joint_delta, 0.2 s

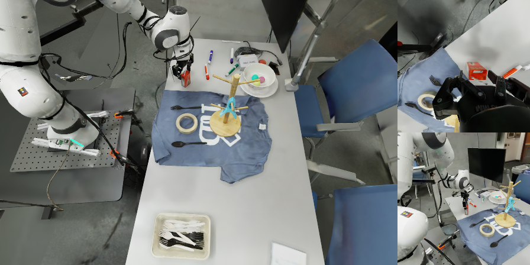R joints 41 31 -6 -118 6 149 72, 483 338 83, 0 0 -100, 67 74 0, 76. Camera 521 -421 856, 3 45 -89, 100 -6 0

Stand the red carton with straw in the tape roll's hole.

R491517505516502502488500
